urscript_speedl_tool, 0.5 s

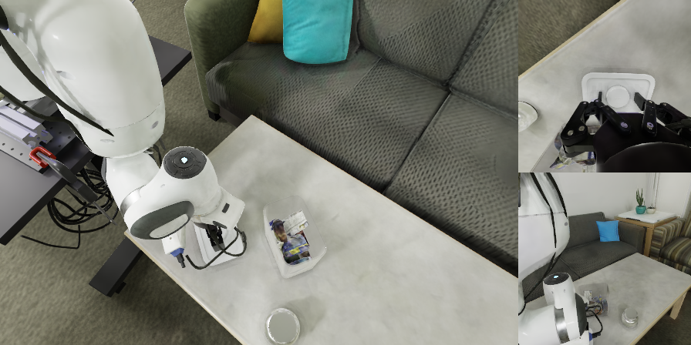R -116 774 293, 2 100 2, -35 -1 94, 75. Camera 814, 0 85 52, 100 0 0

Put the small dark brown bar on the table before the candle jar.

speedl(in_tool([-0.009, -0.004, -0.079, -0.04, 0.01, -0.01]), a=5)
rq_move(39)
